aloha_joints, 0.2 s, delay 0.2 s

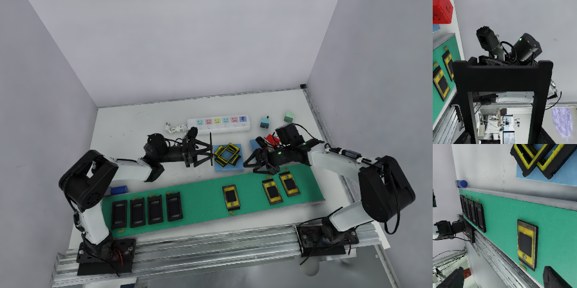R joints 27 85 47 -20 -46 39, 239 -144 146, 0 82 -58, 3 -58 -81, 71. L joints -38 109 49 61 52 -91, 277 12 216, -1 -100 1, 0 1 100, 56. Camera -180 -6 967, 55 -1 -84, -6 -100 -3
[-0.665, 1.897, 0.852, 1.068, 0.908, -1.593, 0.60, 0.465, 1.476, 0.819, -0.349, -0.809, 0.683, 0.75]

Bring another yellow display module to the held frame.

[-0.665, 1.897, 0.852, 1.068, 0.908, -1.593, 0.43, 0.408, 1.426, 0.868, -0.728, -0.482, 0.396, 0.75]
